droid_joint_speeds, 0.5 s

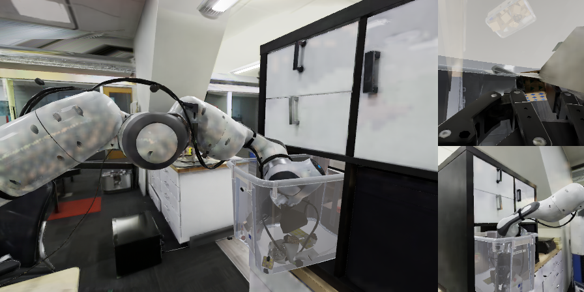R joints -1 59 -1 -61 38 99 -115, 698 133 89, -26 59 -76, -96 -21 16, 30. Camera 234 -457 504, 48 87 -15, 88 -48 1

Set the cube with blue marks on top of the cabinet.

[0.03, -0.13, -0.04, -0.18, 0.09, 0.14, 0.25, 1.00]
